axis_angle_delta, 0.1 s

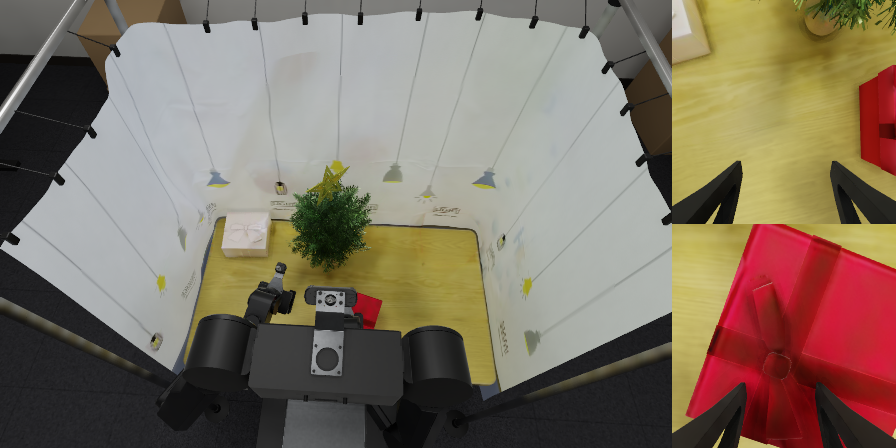R 231 -34 117, 39 2 -92, 8 -100 2, 49. L 277 169 207, 48 -12 -87, -25 -97 0, 63. Camera -162 -22 1380, 51 3 -86, 6 -100 0

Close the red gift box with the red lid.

right position: 0.1 0.0 3.3; rotation: 0.31 -0.95 -0.01 3.9; gripper: 5.2
left position: 0.0 0.0 0.0; rotation: 0.76 -0.60 0.27 0.1; gripper: 6.4
